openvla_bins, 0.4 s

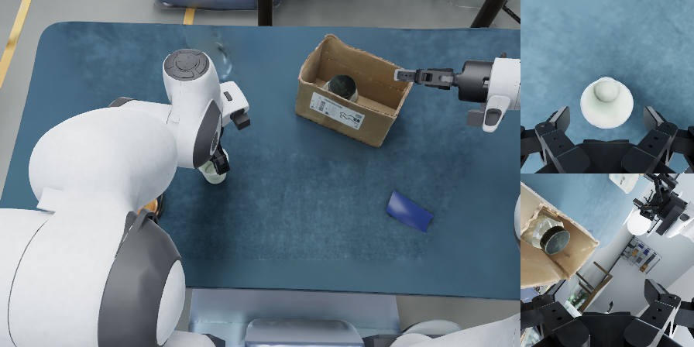R 279 -192 910, -88 -18 44, -47 16 -87, 85. L -107 -45 1009, 1 37 93, 49 81 -33, 85. Camera 1041, -1 -37 -93

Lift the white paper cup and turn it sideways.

127 129 127 128 127 128 255 128 137 148 128 128 128 254
